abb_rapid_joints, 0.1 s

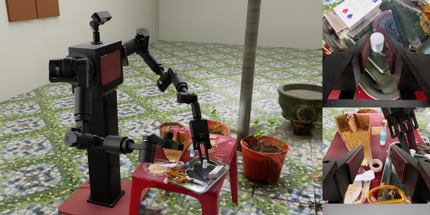R joints -83 70 128 -79 89 104 -86, 502 -262 139, 5 86 -50, 100 -5 0, 44. L joints 17 105 -37 -24 -62 31 10, 624 -163 39, 34 -62 -71, -87 -49 0, 23. Camera 939 -1676 886, -32 88 -34, 94 34 0
T_ROB_R: MoveAbsJ [-83.4,70.0,127.7,-78.9,88.9,104.3,-86.1], vmax, fine, tool0;
T_ROB_R: g_MoveTo 44.0;
T_ROB_L: MoveAbsJ [17.3,104.5,-37.2,-24.2,-62.5,31.5,10.4], vmax, fine, tool0;
T_ROB_L: g_MoveTo 23.4;

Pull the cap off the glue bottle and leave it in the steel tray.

T_ROB_R: g_MoveTo 45.9;
T_ROB_L: MoveAbsJ [17.7,104.0,-36.8,-25.3,-62.0,31.6,9.5], vmax, fine, tool0;
T_ROB_L: g_MoveTo 42.0;
